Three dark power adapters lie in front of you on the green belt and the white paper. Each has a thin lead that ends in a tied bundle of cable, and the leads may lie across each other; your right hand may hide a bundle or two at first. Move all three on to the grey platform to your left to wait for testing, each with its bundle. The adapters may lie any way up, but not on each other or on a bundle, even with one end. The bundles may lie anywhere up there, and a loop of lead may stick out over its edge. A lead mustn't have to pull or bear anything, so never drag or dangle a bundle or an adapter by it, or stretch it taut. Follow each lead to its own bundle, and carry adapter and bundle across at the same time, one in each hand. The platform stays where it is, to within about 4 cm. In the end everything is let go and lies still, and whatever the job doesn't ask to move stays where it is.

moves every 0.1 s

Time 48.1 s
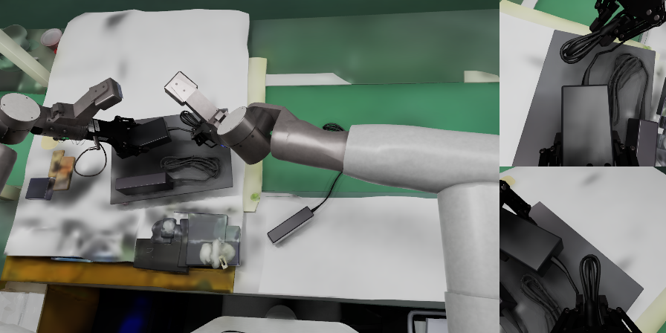C568 R451667340446571546565500576019e560602283 L417667334554582519533501406059e372604239

R491511500 L490511499499498500490
R491511500 L490512499
R491512500 L490513499
R490514499e491516500 L489515498
R492512499e493516499 L491513498
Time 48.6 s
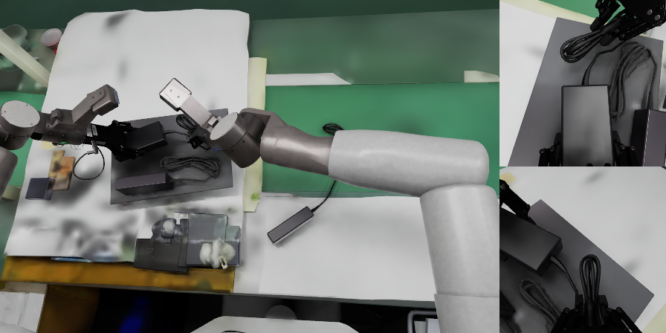C568 R447672340446571546564499577019e555606283 L413672334554582520534501406059e372605239

R492513498 L492514499
R493513499 L493515499
R493514499 L493516499
R494514499 L494514499
R495513499 L495513499
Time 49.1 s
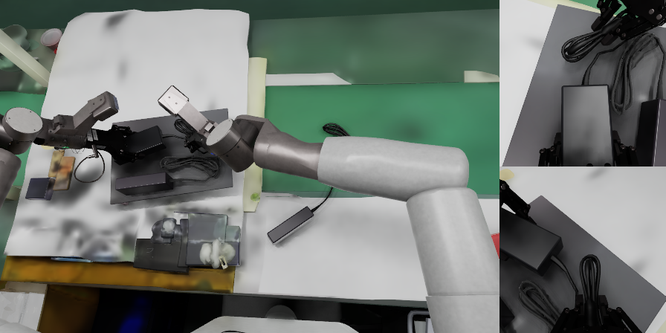C568 R444677340446571546564500576019e552610283 L410678334554582520534501406059e372606240

R496512499 L496512498
R496511500e497513498 L497512498
R497510500e498514498 L497511499
R497510498 L498510499
R497508498 L498510499
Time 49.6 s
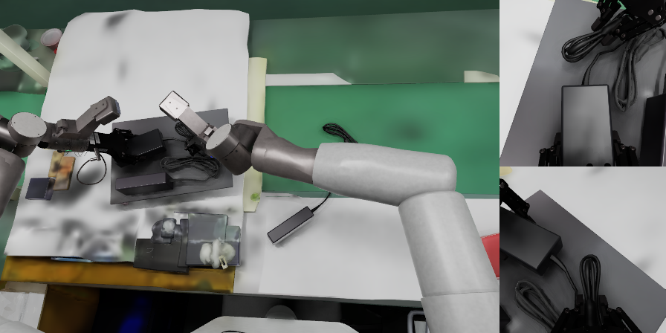C568 R442682340446571546564500576019e551615282 L409682334554582520534501406059e373607241

R497506499 L498508498
R498506499 L498507498
R499507499 L499507499e501496503
R499507499 L499508499e501496504
R499506499e500511498 L499506499
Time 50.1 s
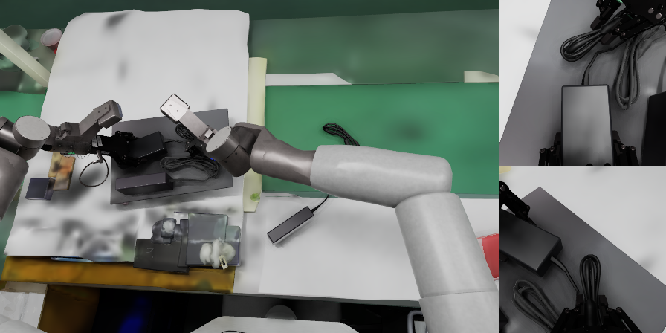C568 R442684340446571546564499577019e550616282 L408685334554582520534500406059e373606242

R499506499e500512498 L499505500
R499506499 L500505500
R501506501 L499507499
R500506501 L499507498
R500506500 L499507498
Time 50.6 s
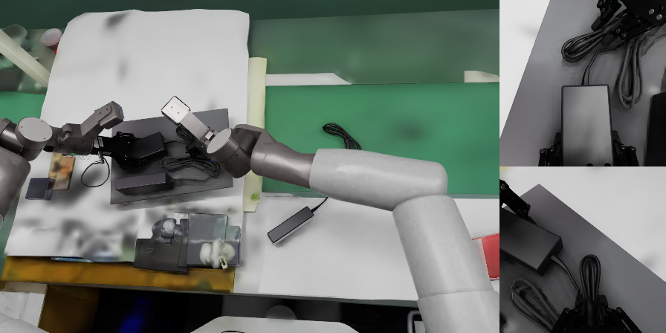C568 R442686340446571546564500576019e550619281 L408687334554582520534501406059e373606242

R499506499 L500507499
R499506499 L500507499
R499506499 L500507498
R499505499e500510498 L499505498
R498503498e500509498 L499504498
